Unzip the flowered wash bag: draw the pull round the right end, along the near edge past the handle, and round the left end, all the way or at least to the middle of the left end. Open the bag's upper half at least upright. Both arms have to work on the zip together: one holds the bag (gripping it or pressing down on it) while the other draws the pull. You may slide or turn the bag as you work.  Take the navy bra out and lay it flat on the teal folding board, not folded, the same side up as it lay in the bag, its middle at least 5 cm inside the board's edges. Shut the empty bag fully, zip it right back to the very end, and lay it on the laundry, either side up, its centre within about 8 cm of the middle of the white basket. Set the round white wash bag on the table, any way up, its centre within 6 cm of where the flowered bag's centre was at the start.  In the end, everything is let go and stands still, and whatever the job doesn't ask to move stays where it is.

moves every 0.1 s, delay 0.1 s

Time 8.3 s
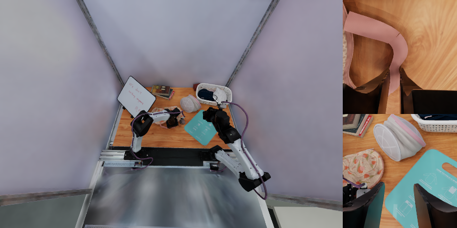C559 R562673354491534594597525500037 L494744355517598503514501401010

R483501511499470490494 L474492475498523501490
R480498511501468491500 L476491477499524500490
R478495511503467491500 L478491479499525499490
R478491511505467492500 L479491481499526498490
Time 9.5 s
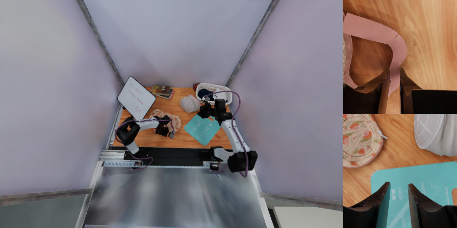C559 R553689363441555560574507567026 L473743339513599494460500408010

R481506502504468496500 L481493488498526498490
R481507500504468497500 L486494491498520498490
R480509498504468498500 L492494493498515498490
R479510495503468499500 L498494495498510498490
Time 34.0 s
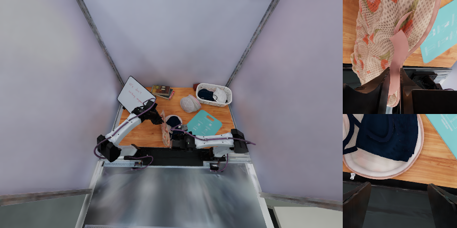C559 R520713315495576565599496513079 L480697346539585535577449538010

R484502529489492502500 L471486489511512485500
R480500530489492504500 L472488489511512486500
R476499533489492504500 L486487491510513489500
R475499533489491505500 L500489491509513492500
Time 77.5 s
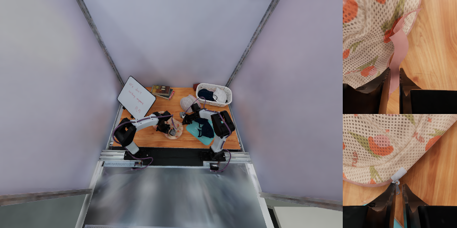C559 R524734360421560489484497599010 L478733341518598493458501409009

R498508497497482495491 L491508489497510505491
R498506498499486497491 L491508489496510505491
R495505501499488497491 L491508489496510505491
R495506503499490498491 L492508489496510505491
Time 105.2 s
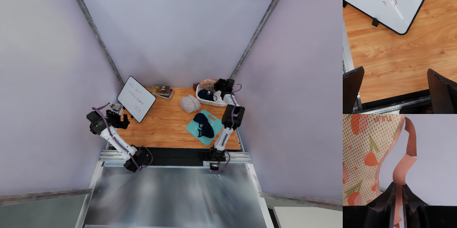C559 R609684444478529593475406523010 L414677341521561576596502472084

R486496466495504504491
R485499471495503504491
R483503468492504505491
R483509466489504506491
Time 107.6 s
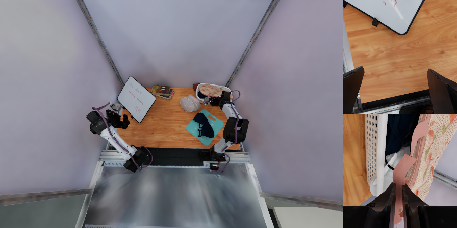C559 R600705404483566573503426568010 L414677341521561576596502472084

R487530479486500508491
R487530479486500508491
R487529480486500508491
R487527481487500508531
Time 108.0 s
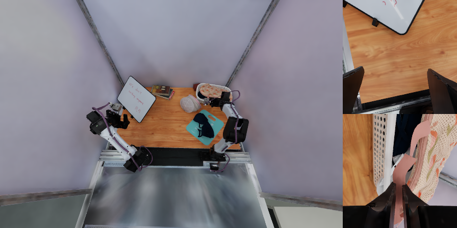C559 R599707403482568571505429570010 L414677341521561576596502472084

R488526483488500507531
R488525484489499507527
R488524484489499506500
R488524484489499506500
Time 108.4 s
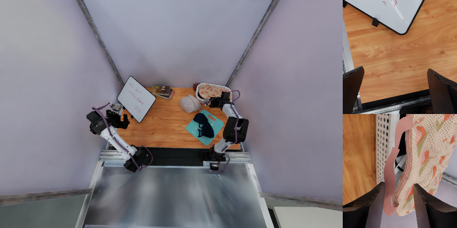C559 R599708402481569570506430571040 L414677341521561576596502472084

R490522485490499505500
R492518489492499504500
R494513493494499503500
R496508497497500502500
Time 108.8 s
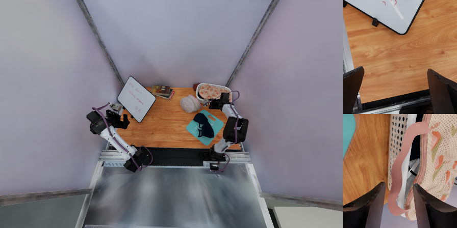C559 R597712399478573565509436576040 L414677341521561576596502472084

R498504499
hold
R501498502
R501497502
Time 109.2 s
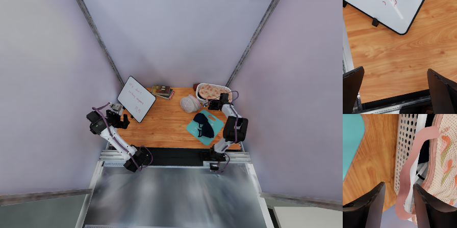C559 R596714398476575562510438578040 L414677341521561576596502472084

R501497502
R501497502
R501497502
R501498502
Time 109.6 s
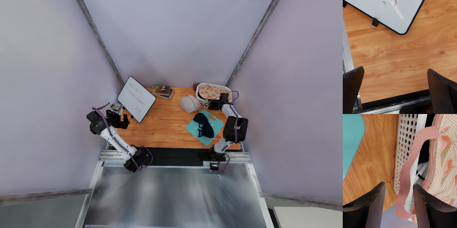C559 R596714398476575562510438578040 L414677341521561576596502472084

R501498502
R501498502
R501498501
hold
hold
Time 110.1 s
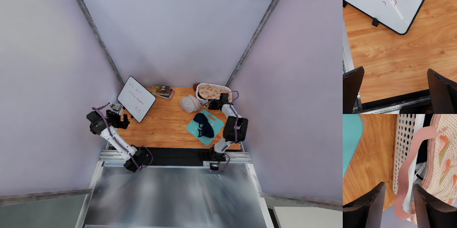C559 R596713398477574563510437577040 L414677341521561576596502472084

hold
R504494494
R506488488
R506474483
R504459479
R493443482500503505500
R481432488500507510500
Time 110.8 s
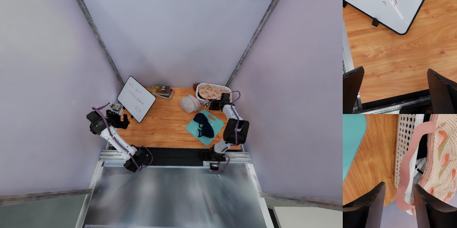C559 R596709394477574563511438578040 L414677341521561576596502472084

R469431495500511516500
R459438493498514521500
R455457491496516523500
R457470490495518524500
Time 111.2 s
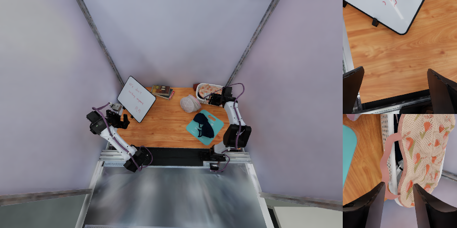C559 R587690395473569567525438575040 L414677341521561576596502472084

R459482496496519524500
R461485503497521523500
R463487514500521522500
R467488522502520520500
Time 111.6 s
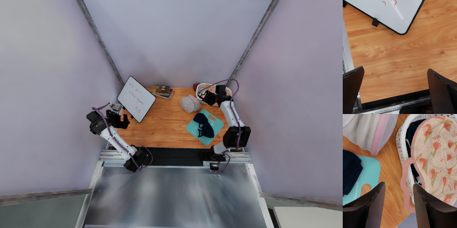C559 R573688393467568566548452574040 L414677341521561576596502472084

R475490525503518516500
R481496526502515513500
R486496524503513511500
R489493523504511509500
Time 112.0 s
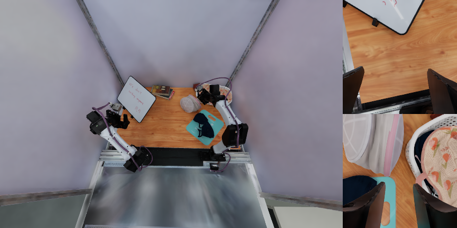C559 R563689397466564569564462567040 L414677341521561576596502472084

R491490521505509507500
R492491519505508505500
R493491518504506504500
R494491517504506503500
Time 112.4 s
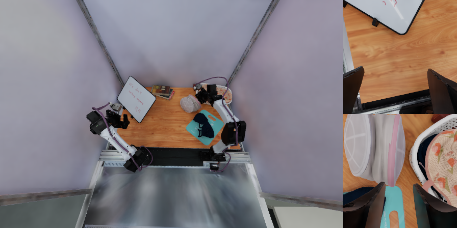C559 R559691400466562571571467562040 L414677341521561576596502472084

R495491516504505503500
R495489516505505503500
R496487516506504503500
R498487514506504502500
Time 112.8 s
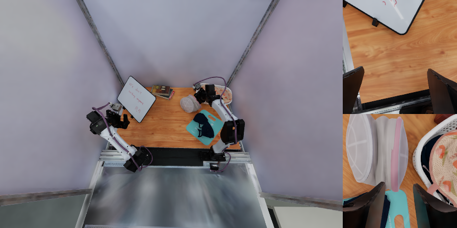C559 R557692402467561572574470560040 L414677341521561576596502472084

R499487513505503501500
R500489511504502500500
R501490510504502499500
R501489510504502499500
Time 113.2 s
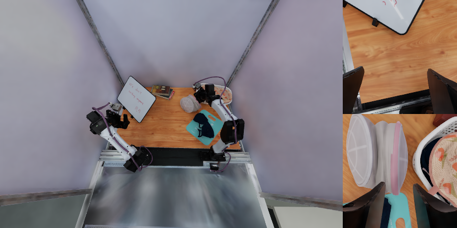C559 R557692403466560573575470559040 L414677341521561576596502472084

R501488510504502499500
R500488509504501499500
R501491506503501500500
R501496503
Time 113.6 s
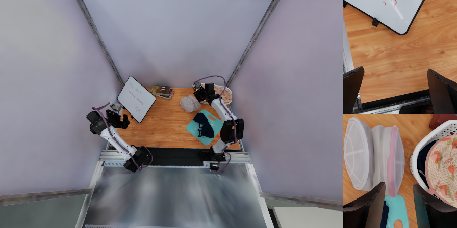C559 R557690405467558574575469558040 L414677341521561576596502472084

hold
hold
hold
R499511507
R498522514
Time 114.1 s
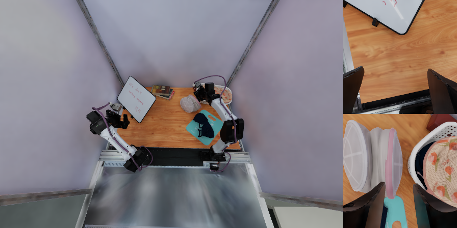C559 R557689405468558575576468557040 L414677341521561576596502472084

R497534522
R497543524
R498534518
R499529514
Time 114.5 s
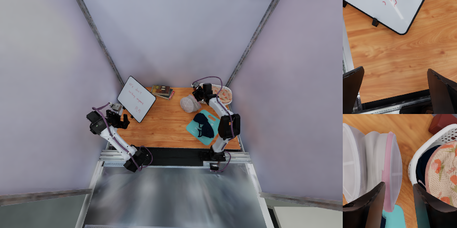C559 R555698412468558575576468557040 L414677341521561576596502472084

R499526511
R499528512
R499535511
R500529506498500500460
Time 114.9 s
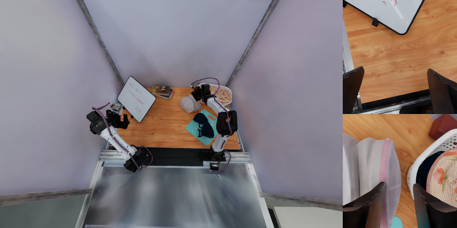C559 R555703417467556576576467557040 L414677341521561576596502472084

R501519501498500500460
R501510497499500500475
R502508495
R502508495
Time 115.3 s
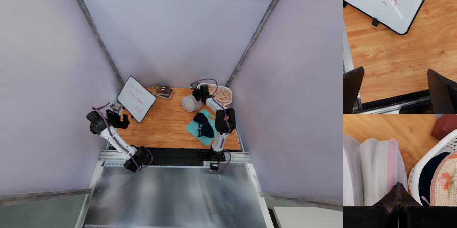C559 R554708420468557576576467556000 L414677341521561576596502472084

R502509494
R502508494
R502507495
R502496494
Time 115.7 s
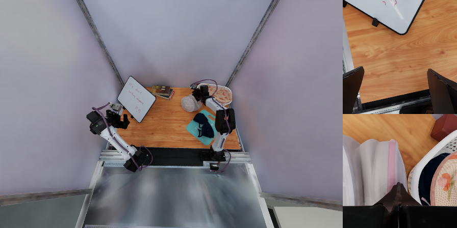C559 R554708420468555577576467556000 L414677341521561576596502472084

R501486493496500499500
R501477493496500499500
R500467494497500499500
R501468496
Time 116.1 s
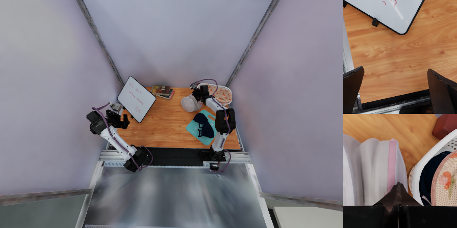C559 R555708419468558575576468557000 L414677341521561576596502472084

R501469499
R501471501503500500500
R500471503505500501500
R499469505506500501500
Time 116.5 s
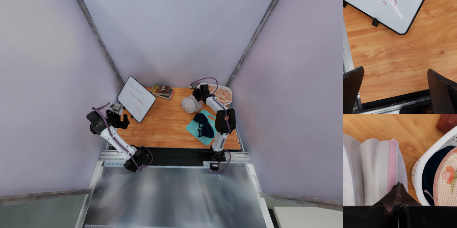C559 R555708417469562572575470559000 L414677341521561576596502472084

R499469506507500501500
R499471506506500501500
R499478504505500501500
R500490502
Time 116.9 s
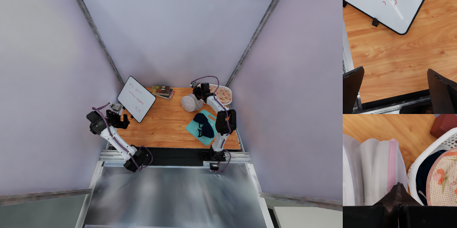C559 R555701418468559575576468557000 L414677341521561576596502472084

R500502499
R500508499
R500508499
R500508499
R500507499
R500507499
R500507499
R500507499
R500507499
R500507499
R500507499
R500507499
R500507499
R500506500
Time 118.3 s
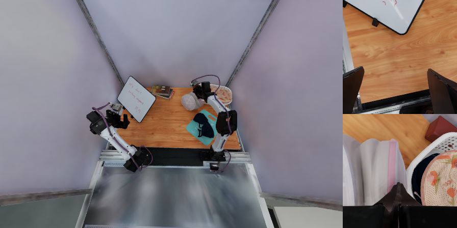C559 R555698418468557576576467556000 L414677341521561576596502472084

R500505500
R500503500
hold
hold
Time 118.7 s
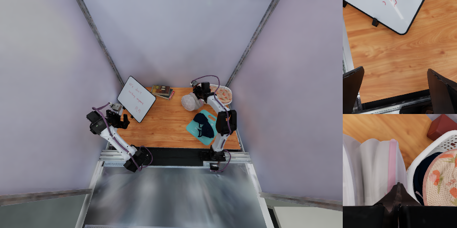C559 R555700418468558575576468557000 L414677341521561576596502472084

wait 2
R491499495
R481499490
R470498483501501500500
R460492480
R465484484505502500500
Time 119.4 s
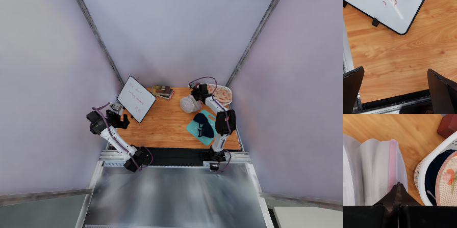C559 R549705414468562572575470559000 L414677341521561576596502472084

R468475486507504501500
R470470487508505501500
R475471488508505502500
R470474485507504502500
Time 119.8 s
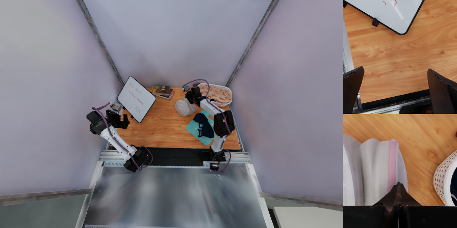C559 R537706408468563571575470560000 L414677341521561576596502472084

R469477484507504502500
R474477487507505501500
R470477485507504502500
R469476484507505502500
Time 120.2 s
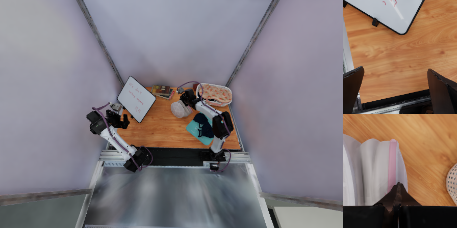C559 R526706402469563571574469559000 L414677341521561576596502472084

R475476487506505502500
R472477485506504502500
R470477484506504502500
R475477487506505502500
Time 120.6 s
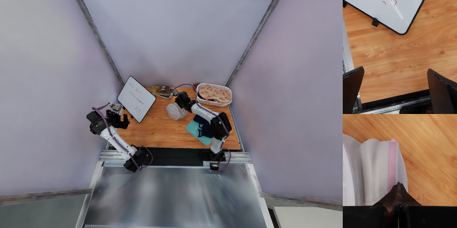C559 R516705397469562572575469558000 L414677341521561576596502472084

R470481486505504502500
R471485488505504502500
R474487491505504502500
R476493493504504501500
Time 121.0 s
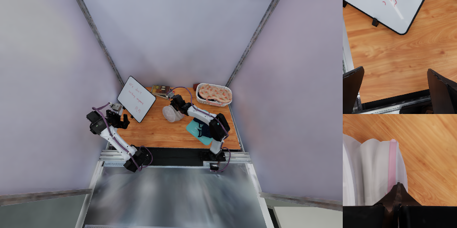C559 R507705390469561573575468558000 L414677341521561576596502472084

R480497497504504501500
R483497500504504501500
R485494502505504502500
R486493502504503503500
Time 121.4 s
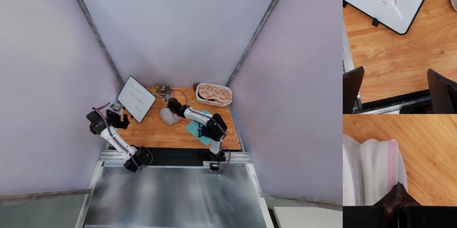C559 R502708386471561574575467557000 L414677341521561576596502472084

R487494502504502502500
R490497502503502502500
R492500503503501501500
R493503503
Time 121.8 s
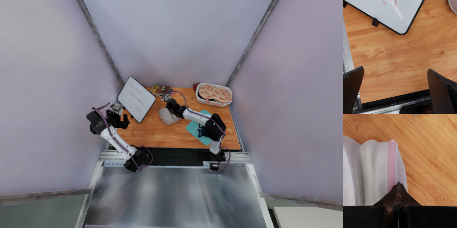C559 R499708386471559575576467555000 L414677341521561576596502472084

R495506502
R496507501
R498507500500501500540
R499507499500501499540
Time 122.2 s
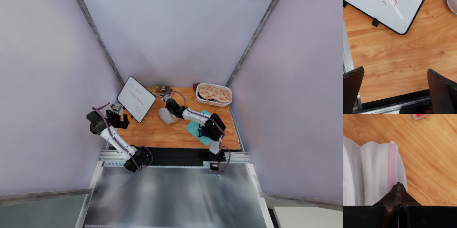C559 R498708387470557576577467555003 L414677341521561576596502472084

R500507498499501498532
R500504499
R499502499
hold
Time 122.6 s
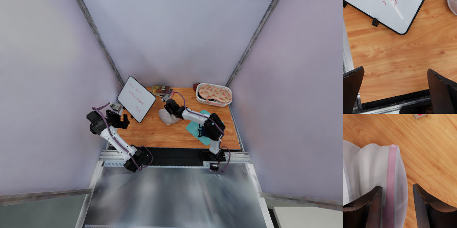C559 R498709387470558576577468555040 L414677341521561576596502472084

hold
R501498501
R502498501
R501498501
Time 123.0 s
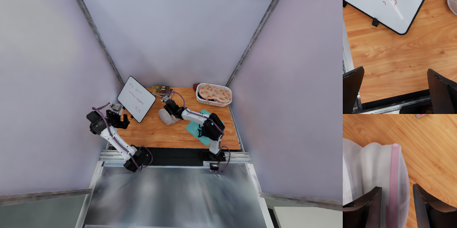C559 R498710387471558576577467555040 L414677341521561576596502472084

R501498501
R500498501
R499498501
R499497501
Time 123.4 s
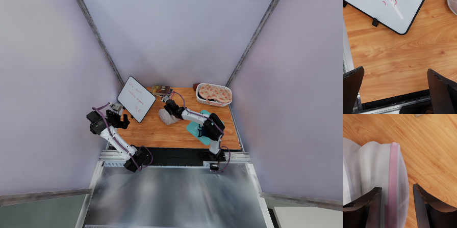C559 R498710386472558576577467554040 L414677341521561576596502472084

R499497501
R499497501
R499497501
R499497501
R499497501
R499497501
R499498501
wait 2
R500493497
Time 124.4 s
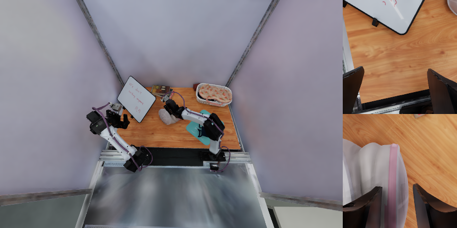C559 R498709387472558576577467554040 L414677341521561576596502472084

R500485494
R500474487
R501464481
R503454474501500502540
R506445470502501503540
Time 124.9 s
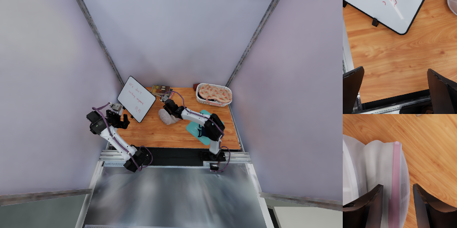C559 R497707384472560575576466555045 L414677341521561576596502472084

R515440464501504506533
R524441459499506508506
R536448455495510510500
R543454453493512512500
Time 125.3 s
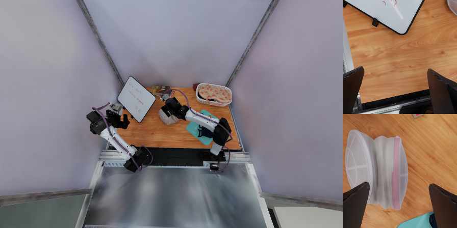C559 R499690374470558576579471554084 L414677341521561576596502472084

R544465456492513512500
R542475460492512511500
R537486465492510508500
R528499474492508504500
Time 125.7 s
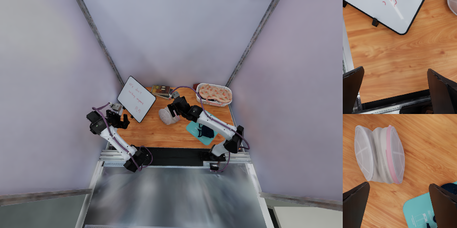C559 R510675363470556577588485545084 L414677341521561576596502472084

R524505477493506502500
R521508479493505501500
R521505480494505502500
R520502481495504502500
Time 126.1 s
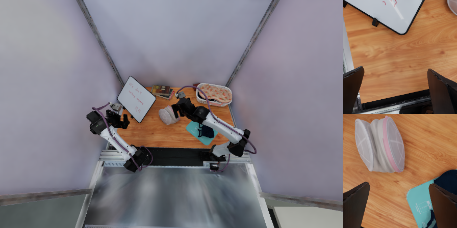C559 R515672358471558576591492540084 L414677341521561576596502472084

R518502483496504502500
R515505485496503501500
R513507487496502500500
R512507488496502500500
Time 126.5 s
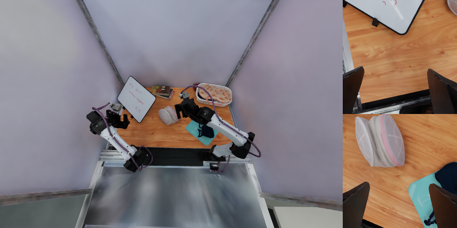C559 R519669355472559576593497537084 L414677341521561576596502472084

R512506488497502500500
R512506488497502500500
R510506490
R508508492
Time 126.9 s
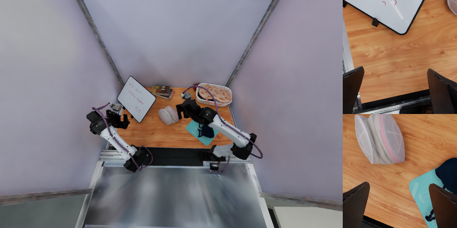C559 R521669353472559576594499535084 L414677341521561576596502472084

R506509494
R505509495
R505509495
R505509495
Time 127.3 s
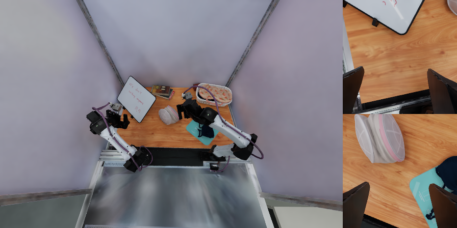C559 R522669352472559575594500534084 L414677341521561576596502472084

R505508495
R504504497
R502501499
hold
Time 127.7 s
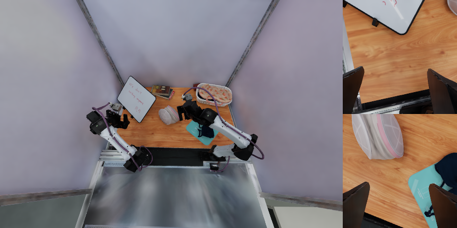C559 R523671351473561575594499535084 L414677341521561576596502472084

hold
hold
hold
hold
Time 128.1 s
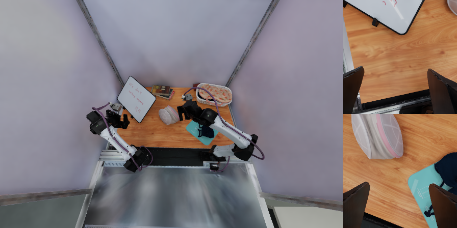C559 R523671351473561575594499535084 L414677341521561576596502472084

hold
hold
hold
hold
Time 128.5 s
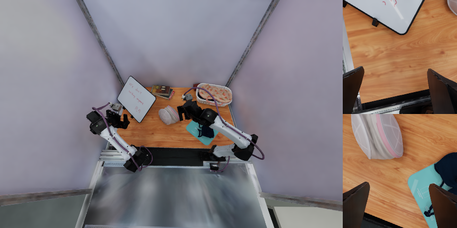C559 R523671351473561575594499535084 L414677341521561576596502472084

hold
hold
hold
hold
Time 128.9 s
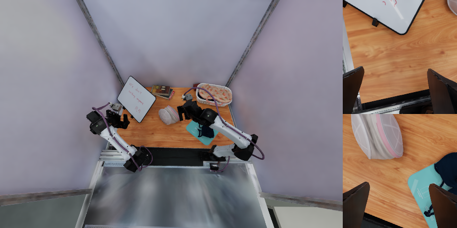C559 R523671351473561575594499535084 L414677341521561576596502472084

hold
hold
